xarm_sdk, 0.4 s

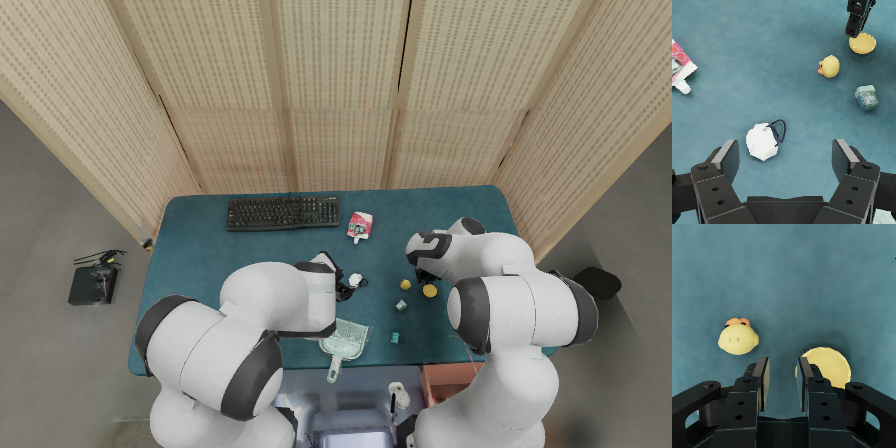R 469 -238 71, -1 19 -98, 7 -98 -19, 21. L 415 33 152, 41 -57 -71, -81 -59 0, 65. Camera -89 45 1193, 57 2 -82, 5 -100 1
right.set_servo_cartesian([469.1, -237.6, 71.1, -169.3, -0.2, 4.2])
right.set_gripper_position(205)
left.set_servo_cartesian([414.9, 32.9, 151.8, -180.0, -44.9, -54.2])
left.set_gripper_position(649)

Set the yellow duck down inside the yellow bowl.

right.set_servo_cartesian([469.5, -202.8, 72.9, -176.7, 0.0, 4.3])
right.set_gripper_position(206)
left.set_servo_cartesian([415.3, 33.8, 152.0, -179.9, -44.8, -54.2])
left.set_gripper_position(648)
